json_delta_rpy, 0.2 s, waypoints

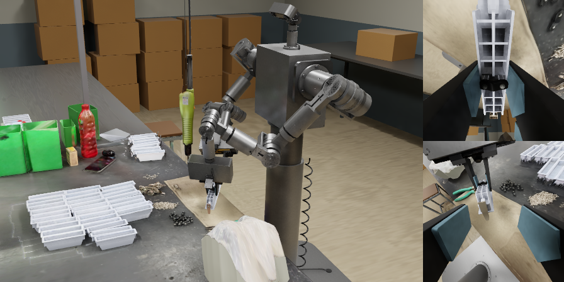R 346 68 141, 44 66 -61, 75 -64 -15, 57. L 394 177 95, -18 -29 -94, 84 -55 1, 24. Camera 942 1678 871, -32 -88 -34, -94 34 0

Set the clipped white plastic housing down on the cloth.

{"right": {"position": {"x": 10.0, "y": -19.1, "z": -3.4}, "rotation": {"roll": 3.7, "pitch": 16.9, "yaw": -9.0}}, "left": {"position": {"x": 0.5, "y": -0.4, "z": 0.6}, "rotation": {"roll": 0.1, "pitch": -0.5, "yaw": 0.1}, "grip": 0.17}}
